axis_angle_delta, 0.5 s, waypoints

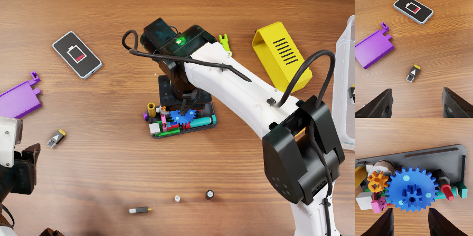R 318 6 88, -1 1 -100, 5 -100 -1, 31. L 200 307 185, 70 -10 -70, -14 -99 0, 43. Camera 19 35 906, 31 -2 -95, -1 -100 1

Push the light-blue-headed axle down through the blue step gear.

right position: -1.8 -3.7 0.3; rotation: 0.18 -0.71 0.68 6.9; gripper: 3.0
left position: -0.7 3.3 -1.9; rotation: 0.33 0.92 -0.21 4.2; gripper: 3.7
